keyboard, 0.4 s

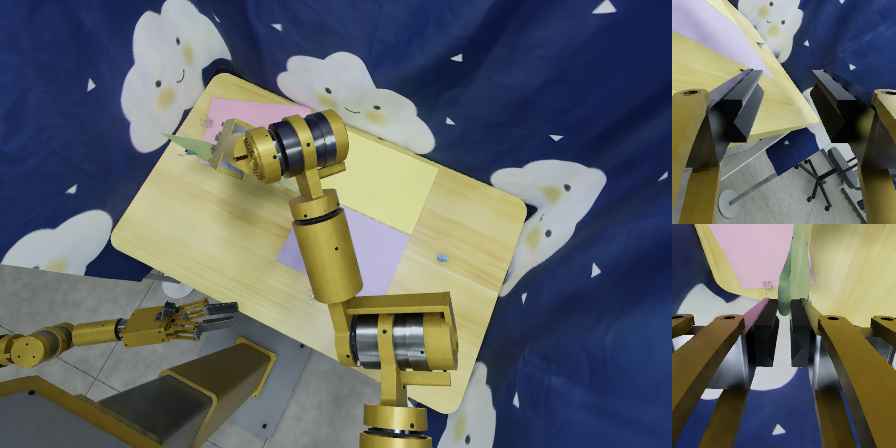R -238 640 329, -43 79 44, -37 29 -88, 9. L -239 810 -13, 99 3 13, 11 -76 -64, 37. Camera 893, 1 97 24, 100 -1 0

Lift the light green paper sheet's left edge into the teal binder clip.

R> a21 f28 s44 k8 e1 j3 x5 L> d21 r7 s6 k38 e2 l5 z2
